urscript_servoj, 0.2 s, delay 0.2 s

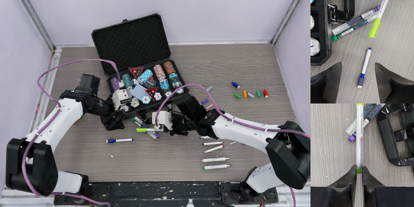R joints 44 85 46 -11 -19 -42, 231 -26 80, 20 66 -72, 97 -2 24, 9. L joints -11 80 55 -44 40 49, 255 162 120, 14 -68 -72, -94 -33 13, 51. Camera -159 8 951, 50 2 -86, -1 -100 -3
servoj([0.7760, 1.4789, 0.8046, -0.1991, -0.3315, -0.7379]) # right
rq_move(227) # right
servoj([-0.2004, 1.3944, 0.9585, -0.7700, 0.6895, 0.8465]) # left
rq_move(103) # left

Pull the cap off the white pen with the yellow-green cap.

servoj([0.6382, 1.2689, 0.6283, -0.1121, -0.3775, -0.9550]) # right
rq_move(255) # right
servoj([-0.3695, 1.5710, 1.1117, -0.7753, 0.7325, 0.8563]) # left
rq_move(100) # left
